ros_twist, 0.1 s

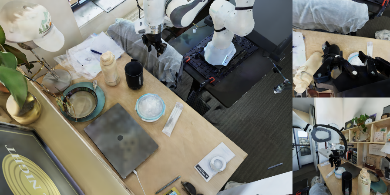R 416 -141 276, 2 6 -100, -17 98 5, 51. Camera 930 389 1219, -29 -34 -89, -75 67 -1

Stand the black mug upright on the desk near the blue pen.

twist: {linear: {x: 0.096, y: -0.008, z: -0.056}, angular: {x: -0.05, y: 0.01, z: 0.01}}
gripper: {position: 0.052}
